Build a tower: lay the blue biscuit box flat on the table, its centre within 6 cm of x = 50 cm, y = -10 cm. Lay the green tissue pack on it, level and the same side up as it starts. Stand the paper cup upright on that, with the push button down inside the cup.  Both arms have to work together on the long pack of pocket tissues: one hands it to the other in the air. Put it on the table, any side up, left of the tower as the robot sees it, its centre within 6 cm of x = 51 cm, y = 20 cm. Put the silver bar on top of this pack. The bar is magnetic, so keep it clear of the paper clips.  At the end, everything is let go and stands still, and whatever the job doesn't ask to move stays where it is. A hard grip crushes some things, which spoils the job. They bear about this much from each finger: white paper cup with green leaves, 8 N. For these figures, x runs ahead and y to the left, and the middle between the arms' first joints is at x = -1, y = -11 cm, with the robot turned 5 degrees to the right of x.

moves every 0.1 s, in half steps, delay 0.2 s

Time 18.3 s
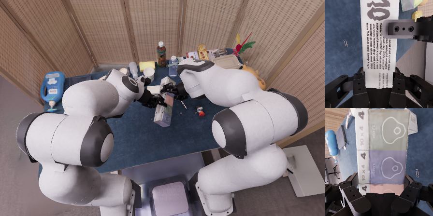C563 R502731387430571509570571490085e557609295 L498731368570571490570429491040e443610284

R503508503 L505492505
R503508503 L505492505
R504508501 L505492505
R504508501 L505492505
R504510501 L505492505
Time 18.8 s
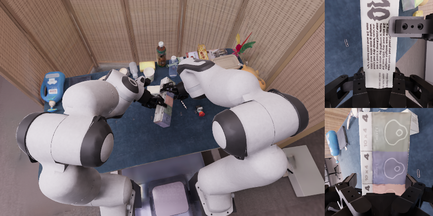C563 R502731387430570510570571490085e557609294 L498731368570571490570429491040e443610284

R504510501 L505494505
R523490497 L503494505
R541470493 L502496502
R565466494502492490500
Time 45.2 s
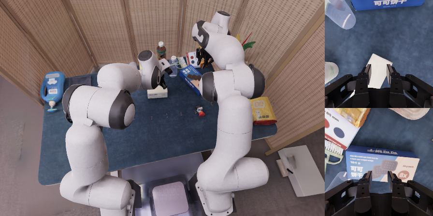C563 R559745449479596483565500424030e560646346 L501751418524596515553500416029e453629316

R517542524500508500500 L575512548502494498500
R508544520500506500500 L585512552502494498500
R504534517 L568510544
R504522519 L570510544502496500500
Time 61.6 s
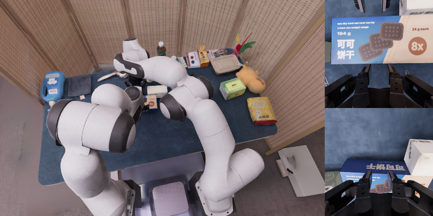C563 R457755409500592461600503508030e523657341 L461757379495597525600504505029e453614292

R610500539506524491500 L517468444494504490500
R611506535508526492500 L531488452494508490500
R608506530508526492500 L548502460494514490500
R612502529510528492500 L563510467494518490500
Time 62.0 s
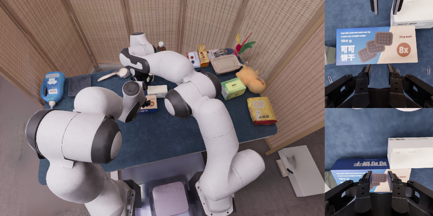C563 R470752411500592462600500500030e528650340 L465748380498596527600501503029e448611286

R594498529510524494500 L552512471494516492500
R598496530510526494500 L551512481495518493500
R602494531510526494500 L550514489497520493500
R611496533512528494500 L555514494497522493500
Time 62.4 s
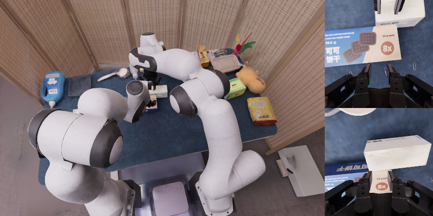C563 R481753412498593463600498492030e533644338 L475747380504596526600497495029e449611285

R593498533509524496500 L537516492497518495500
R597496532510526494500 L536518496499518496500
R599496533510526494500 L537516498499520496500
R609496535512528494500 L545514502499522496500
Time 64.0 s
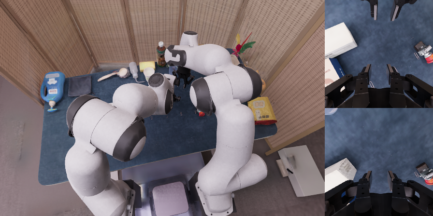C563 R528751416492596472590495457030e549629331 L513747390524594525591488459029e464618295

R592494537510524494500 L531508507499518496500
R596494536510524494500 L535508510499518494500
R598494537510524492500 L539508509499520494500
R609494537510526492500 L549508511499522494500
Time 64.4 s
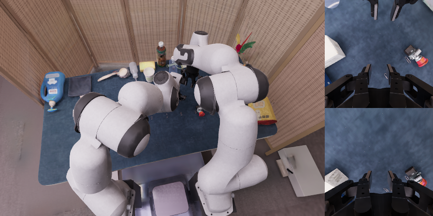C563 R540751417490596474586495449030e553628330 L522748393529593524586486451029e466621299

R591494535510522494500 L533508507499516496500
R596494536510524494500 L537508510499518494500
R600494537510524494500 L541508511499520494500
R612494538510526492500 L548506515499522494500
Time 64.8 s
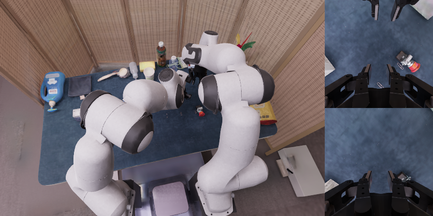C563 R551750418489597477581495442030e556627330 L531748395533592522581484444029e468623302

R594494536508522492500 L534506512499518494500
R599494535508522492500 L538506513499518494500
R601494535510524492500 L542506514499520494500
R612494538510526492500 L552504516500522492500
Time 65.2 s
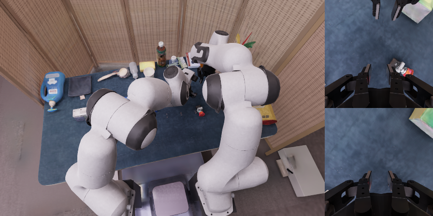C563 R562750419489597479576495435030e559626330 L540748398537591520575483437029e470627305

R597494534508522494500 L538504513501518494500
R601494533508522494500 L542504516501518494500
R605494536508524492500 L544504516501520494500
R616494540510526492500 L553504518502524492500
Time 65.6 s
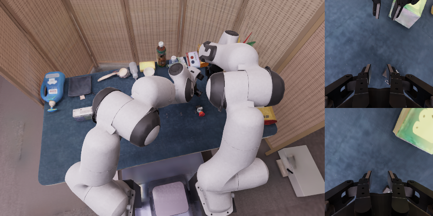C563 R574749420488598482569496428030e562626330 L549748401541590517569482430029e473631309

R598494538508522492500 L538504515501520494500
R604496540508522492500 L541504517501520494500
R610496541508522492500 L545504520501522494500
R619496545508524490500 L554502523501524494500
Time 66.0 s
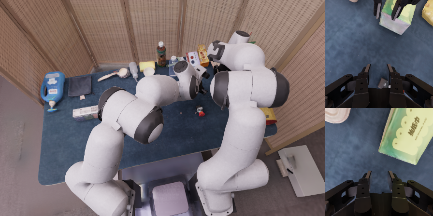C563 R585749420487598486562497422030e565626329 L558748403545588515562481424029e475635312

R603496544507520489500 L539502517501520494500
R608500547507522489500 L543502520501520494500
R612502548507524489500 L547502521501522494500
R624504551507526489500 L556500525504526493500
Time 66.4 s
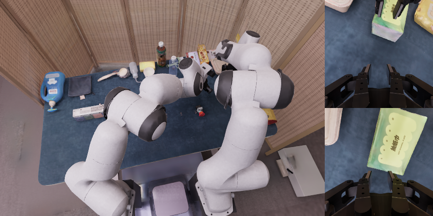C563 R596747420487599489556498417030e568627330 L567748406548587511555480419029e477641316

R610506547506520491500 L545500520503522495500
R613506546504520491500 L542502522501520494500
R607506545504520491500 L539502519501520494500
R603506544504518491500 L539500519501518494500
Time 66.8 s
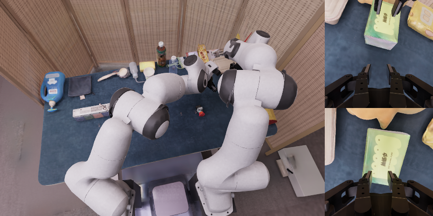C563 R607747422487599492548499412030e571628331 L575748408551586508547479414029e480647319

R597504542504518491500 L535500518501518494500
R589504541502516490500 L528498514501516494500
R579504538502514490500 L522498513503514495500
R572504537502512490500 L516498510503512497500
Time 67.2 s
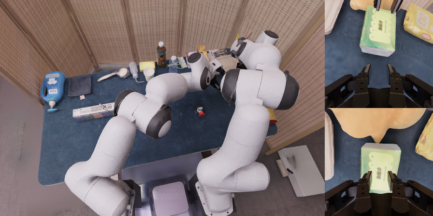C563 R616747423488599495542500409030e574630332 L581748411553585504541479411029e482652321

R566506533502510492500 L511498507501510496500
R564504533502510492500 L509496504501510496500
R564504533500510492500 L509496504500510498500
R565504531500510492500 L507496504500510498500
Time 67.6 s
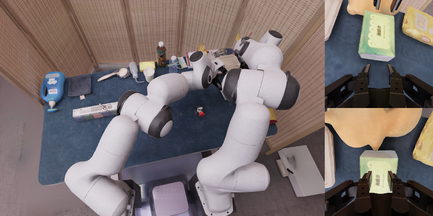C563 R620747424488599496539501408030e575631333 L584748412554584504538479410029e483656323

R563504531500510492500 L507496504500510498500
R555504529500508492500 L504496501500508498500
R549504527500506492500 L500496500500508498500
R545504527500506492500 L498496498500506498500
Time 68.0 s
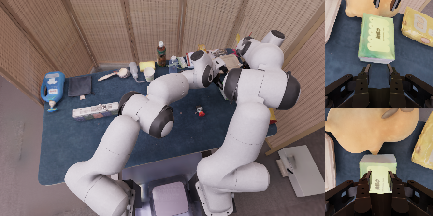C563 R623747425489599497537501407030e576631333 L586748413555584503537479409029e484658324

R543504526499506494500 L497494497500506498500
R543504526499506494500 L495494495502506498500
R545504527500506492500 L495494495502506498500
R541502526499504494500 L493494494
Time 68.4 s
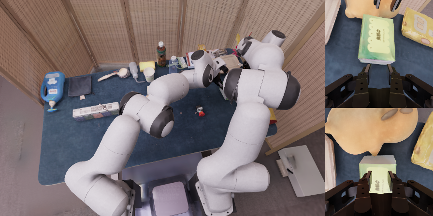C563 R623747425489599497536501407030e576632334 L587748413555583502536479409029e484659324

R531498525 L493496496
R518490522 L491496496
R508484520 L493498496
R501484513 L494498492
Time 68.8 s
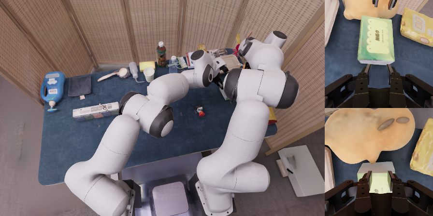C563 R628749427491599496534500406030e578635336 L587748414556583502534480408029e483659324

R499488504 L495498493
R499494496 L497496493
R498500491 L497496495
R498502491 L498496498
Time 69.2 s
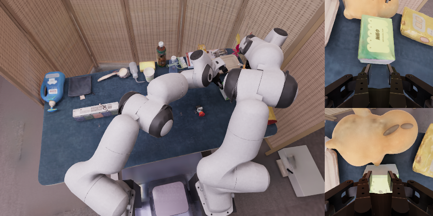C563 R629747429491600497534500406030e578636337 L586748413556583502533479408029e483659324

R498500491
R498500491
R497500493
R497500493
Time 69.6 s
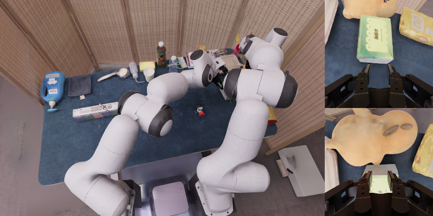C563 R629747429491600497534500406030e578636337 L586747412556583501533479408029e483658324

R497498495
R497498497
R496496499
R498496500
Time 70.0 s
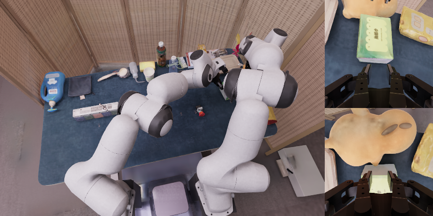C563 R629748428491600496534499406030e578636337 L586748412555583501533479408029e483658324

R498496502
hold
hold
hold
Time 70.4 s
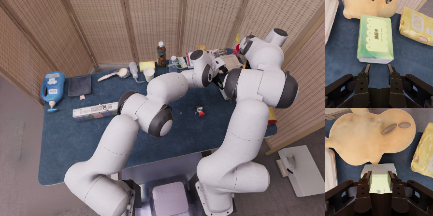C563 R628747428491600496534500406030e578635337 L586747413556583502534479408029e483658324

hold
hold
hold
hold
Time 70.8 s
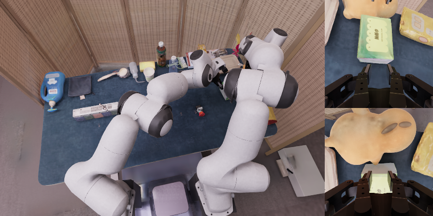C563 R628747428491600496534500406030e578635336 L586747413556583502534479408029e483658324

hold
R502522500 L504522501
R504538499 L506538501
R504540499 L508540502
R506546501 L510544502
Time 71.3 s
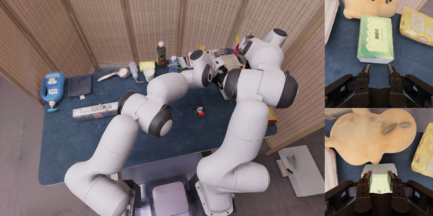C563 R628748428492600497534500406030e578635337 L586749413556583502534479408029e483658324

R505546503 L509540504
R507544506 L511534507
R505540507 L512528509
R506532508 L512520509
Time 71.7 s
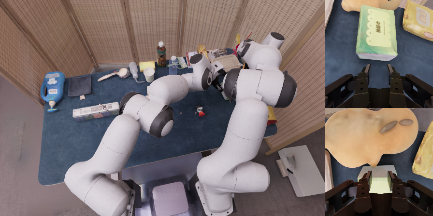C563 R628754427493600496534499406030e578637338 L585755412555584502535479409029e484661325

R506530510 L514518509
R506528510 L514516509
R506528510 L515518507
R504528509 L515518507
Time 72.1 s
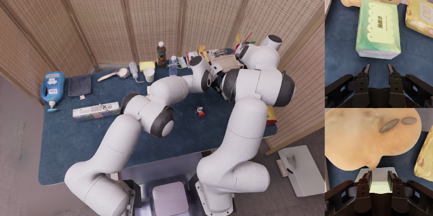C563 R628757427493600495534498406030e578638339 L585759412554584502535479409029e484663325

R504524509 L515512507
R504518511 L515506507
R504514511 L515500507
R504510511 L515498507
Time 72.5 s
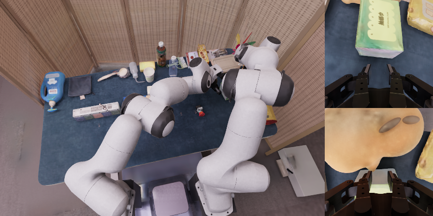C563 R628759427494600495534498406030e578639340 L585761412554584502535479409029e484664326

R506510512 L513498507
R506510512 L509502504
R504510511 L504502501
R504508511
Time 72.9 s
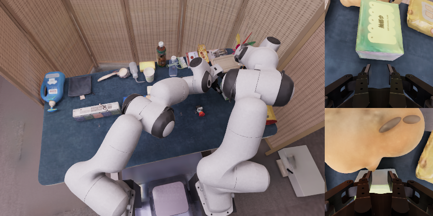C563 R628760427493600496534498406030e578639340 L587761413555583502534480408029e485666326

R504504509
R502500509
R499498504
R498498502
